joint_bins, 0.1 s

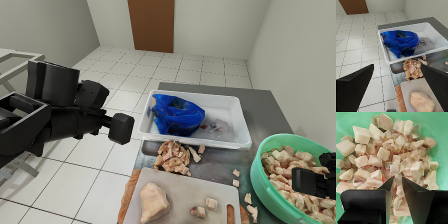R joints -18 116 101 -51 -9 -24, 468 -356 127, 42 2 -91, 12 -99 3, 15. L joints -1 70 74 -44 1 -1, 354 223 293, 78 -2 -63, -1 -100 1, 86. Camera 143 -25 605, 65 28 -71, 40 -92 0

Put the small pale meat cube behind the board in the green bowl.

128 128 128 128 128 128 43 128 128 128 128 128 128 255
